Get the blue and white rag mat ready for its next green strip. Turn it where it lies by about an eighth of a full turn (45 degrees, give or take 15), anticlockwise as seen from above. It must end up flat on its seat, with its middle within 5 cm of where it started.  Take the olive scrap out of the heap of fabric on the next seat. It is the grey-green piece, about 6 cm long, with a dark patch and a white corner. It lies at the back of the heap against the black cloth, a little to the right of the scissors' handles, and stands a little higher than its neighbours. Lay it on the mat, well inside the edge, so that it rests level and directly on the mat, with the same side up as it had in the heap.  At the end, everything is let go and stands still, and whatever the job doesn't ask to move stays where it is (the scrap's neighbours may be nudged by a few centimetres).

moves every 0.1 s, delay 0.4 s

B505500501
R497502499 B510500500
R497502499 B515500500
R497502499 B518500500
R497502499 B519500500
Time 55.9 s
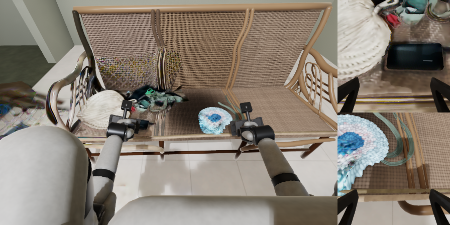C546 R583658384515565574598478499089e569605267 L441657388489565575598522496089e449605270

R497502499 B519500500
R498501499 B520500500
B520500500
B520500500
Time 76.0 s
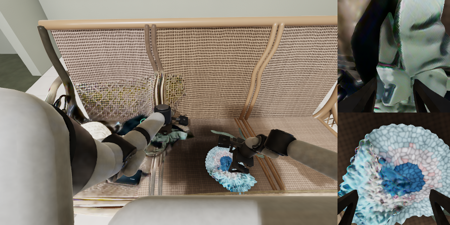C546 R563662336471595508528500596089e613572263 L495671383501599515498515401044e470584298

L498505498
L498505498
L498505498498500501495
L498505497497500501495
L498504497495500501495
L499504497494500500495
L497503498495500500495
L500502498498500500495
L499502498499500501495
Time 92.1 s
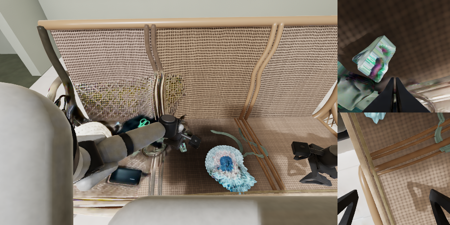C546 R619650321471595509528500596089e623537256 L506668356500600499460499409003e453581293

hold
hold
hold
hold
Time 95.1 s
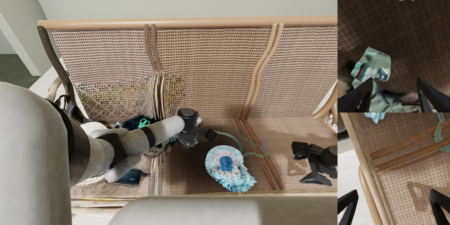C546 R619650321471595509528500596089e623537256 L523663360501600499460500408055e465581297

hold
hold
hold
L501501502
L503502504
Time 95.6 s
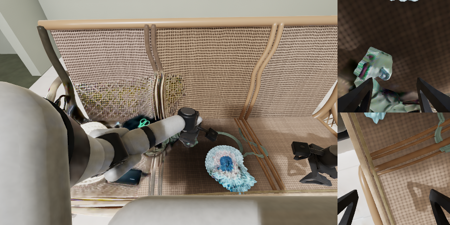C546 R619650321471595509528500596089e623537256 L523662361501600500460500408055e466581297

L505504507
L507505509
L504503508
L504502508
L504503508
L503504508
L504503506
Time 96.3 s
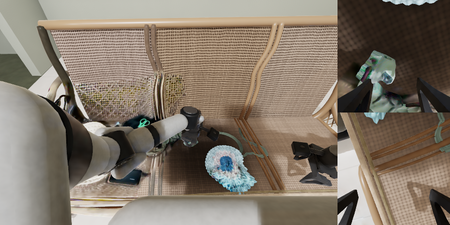C546 R619650321471595509528500596089e623537256 L525663362501600499459499409055e469580298

L504503507
L504504508
L503503506
L503502503
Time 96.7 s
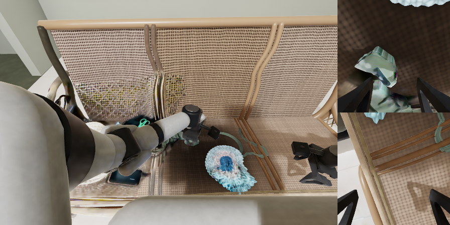C546 R619650321471595509528500596089e623537256 L526664364501600499459499409055e473579299

L501502502
L498502501
L498502501
L499503501
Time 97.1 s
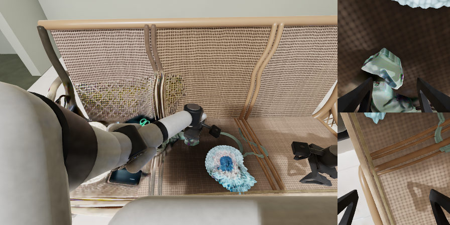C546 R619650321471595509528500596089e623537256 L528664366501600499459500409055e476578300

L500502501
L498502501
L498502500
L499502500
hold
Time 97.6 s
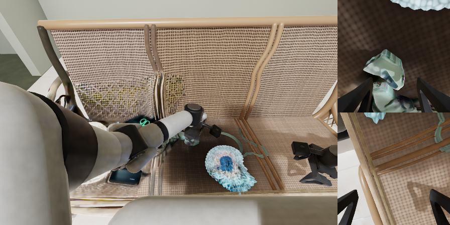C546 R619650321471595509528500596089e623537256 L528664366501600500459500409055e476578300

L501501501500496500500
L500502501500492500500
L501503501499485500500
L503504499499482500500
L504505498499482500500
L505505497499482500500
L504504498499481500496
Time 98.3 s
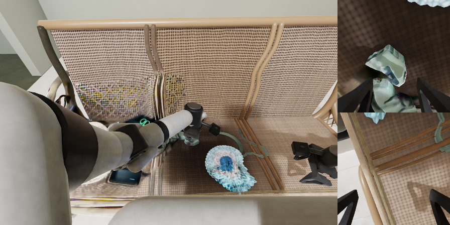C546 R619650321471595509528500596089e623537256 L527663368501600500467500406055e477578300

L506504498500481499500
L506504498500481499495
L505505497499482500500
L505504498499482500500
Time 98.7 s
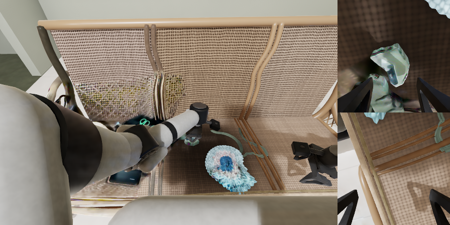C546 R619650321471595509528500596089e623537256 L527664369500600500493500400054e483579300

L507503498499482499500
L508502497499485499500
L508502496499489500500
L507502496499495500500
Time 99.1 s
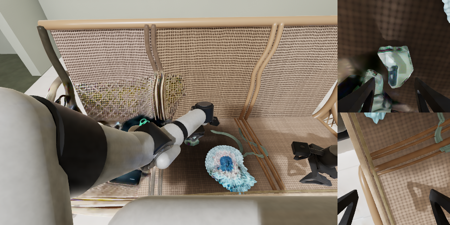C546 R619650321471595509528500596089e623537256 L527665370499600501520501402049e490577301

L508503495
L505504495
L503504496
L502504496
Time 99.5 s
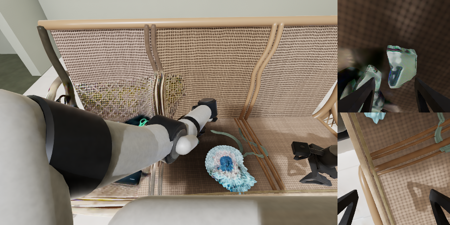C546 R619650321471595509528500596089e623537256 L527665371499600501539501408049e498573302

L502504496
L502503497
L501502498
L501502499
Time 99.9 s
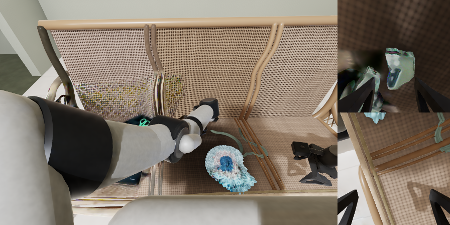C546 R619650321471595509528500596089e623537256 L528665371499600501539501408049e500572302

hold
hold
hold
hold
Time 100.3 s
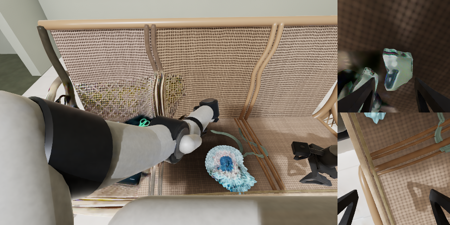C546 R619650321471595509528500596089e623537256 L529665370499600500539501408049e500573302

L502502499
L503504498501501499500
L504508497
L499510499
L497511501
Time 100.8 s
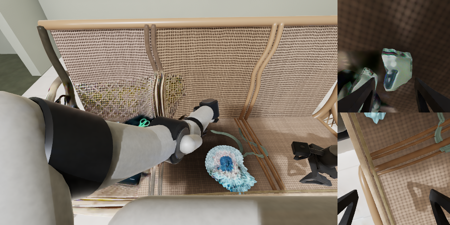C546 R619650321471595509528500596089e623537256 L529665370499600500539500408049e500573302

L503512498500501500500
L505506501
L505505502
L503506502
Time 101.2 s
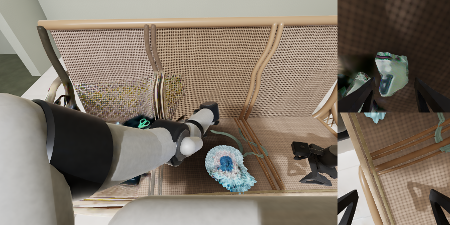C546 R619650321471595509528500596089e623537256 L529669368499600500538500407049e500574301

L499508503
R498501501 L498506502501499500495
L499504502501499500495
L497502503501499500495
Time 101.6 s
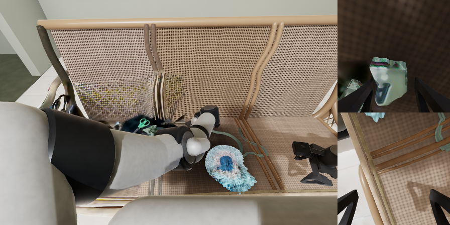C546 R614651317471595508528500596089e617538253 L524673364500600500537500407049e498579295

L496501504501499500495
L497500504501499500495e507500497
L497500504501500501495e509500496
L497501503501500501495e508499497
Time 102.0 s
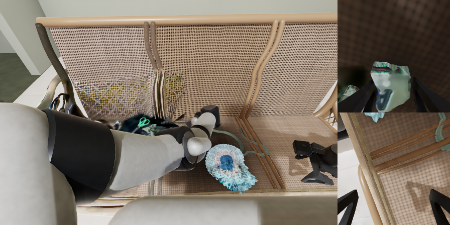C546 R613650318471595509528500596089e617537253 L525673364500600500537500407044e498578295

L498501502500499500495e508499497
L499501502500499500495e507499498
L499501502500500500495e506499498
L500501501500500500495e506499498
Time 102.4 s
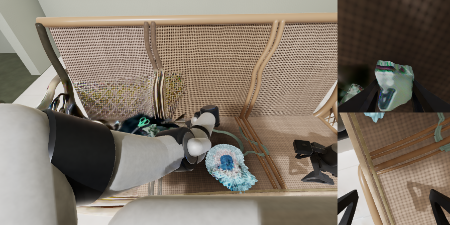C546 R613649318471595509528500596089e617536253 L524672365500600501537501407037e498579294

L500501501500500500495
L499501501500500500495
L500501500500500500495
L500501500500500500495
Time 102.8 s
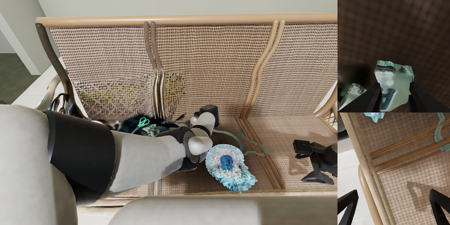C546 R613649318471595509528500596089e617536253 L524672365500600501537501407029e499579294

L500501500500500500508
hold
hold
hold
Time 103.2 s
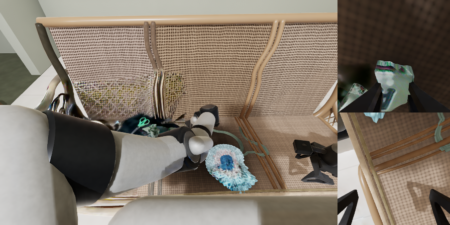C546 R613649318471595509528500596089e617536253 L524672365500600501537501407028e499579294

hold
L499502500
hold
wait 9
L500497500
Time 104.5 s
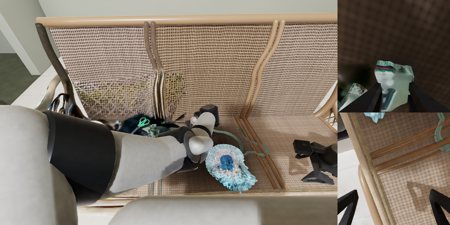C546 R613649318471595509528500596089e617536253 L524672365500600501537501407028e499579294

L500493500
L501482499
R503499499 L502474499
R502498499 L509475491500502500500
R500497500 L515480484500503501500
L520490476499505501500
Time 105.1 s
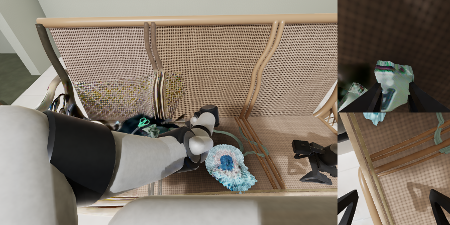C546 R613650318470595509528500596089e617537253 L524672365500600500537500407028e499577294

R501503499 L515494477500506503500e505495488
R502505500 L510495489502503502500e504508483
R501505500 L519500477500505501500e507502486
R501503499 L520506466497505501500e513491491
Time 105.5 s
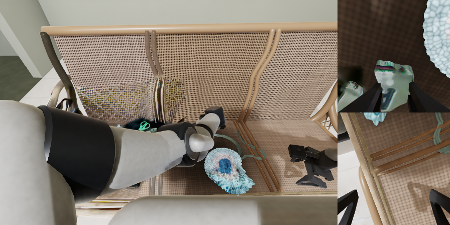C545 R618655319470595509528500596089e623543254 L537671361503600500534499406028e504574297

L508503479498502502500e513491493
L512497487501503502500e513492492
L522496482501505501500e516493490
L519497482500504501500e513495491
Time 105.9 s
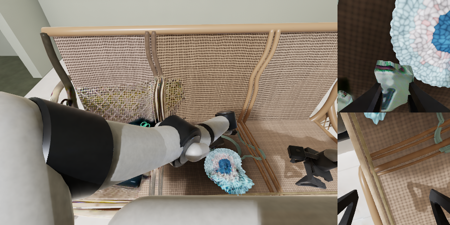C545 R618656319470595509528500596089e623544254 L546671353502600501527500404028e504571297

L516502480499503501500e511504487
L514505479499503502500e509510483
L514505479e508514481
L514505484e508519476
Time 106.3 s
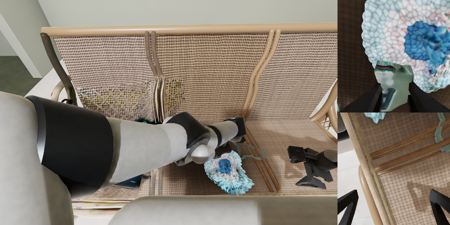C545 R619657319470595509528500596089e623544254 L553670347502600501522500402028e508569296

L513505489e511519473
L509508486e512518470
R497497499 L510508481497501499500e510515476
R498498500 L510504484497501498500
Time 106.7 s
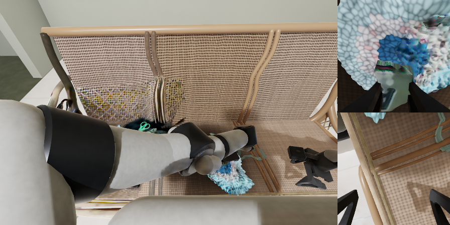C545 R619657319470595509528500596089e623544254 L558672340499600501518501402028e510573292

L505503494
L501503500
L501508499
L501508499
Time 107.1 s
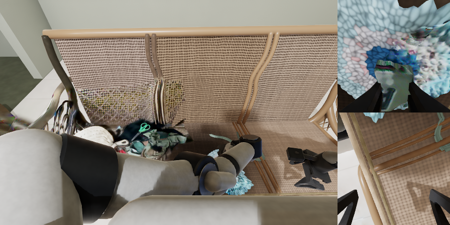C546 R620655321471595509529500596089e624543256 L563674338500600499517500401028e514579287

L500510496
L500509497
L500507498e501509496
L499504500
